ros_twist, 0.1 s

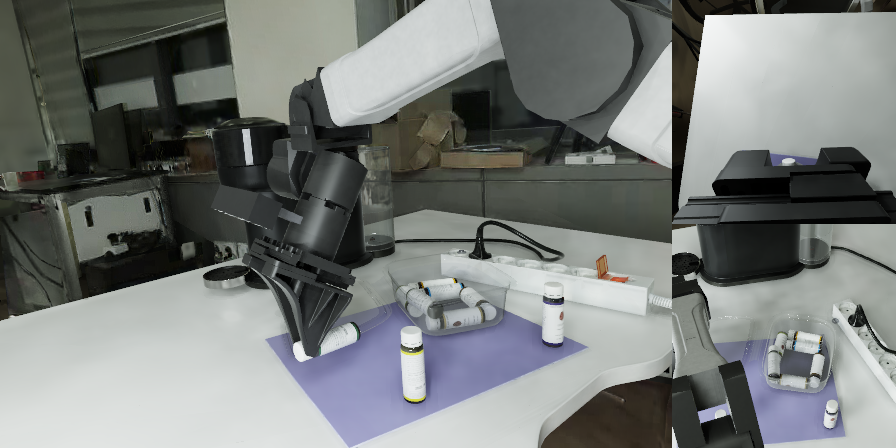R 488 145 65, -4 52 -85, 99 11 2, 18. Camera 71 313 294, 87 -45 -22, -47 -88 -9

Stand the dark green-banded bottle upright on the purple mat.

twist: {linear: {x: -0.007, y: 0.020, z: -0.121}, angular: {x: -0.04, y: 0.04, z: 0.20}}
gripper: {position: 0.005}
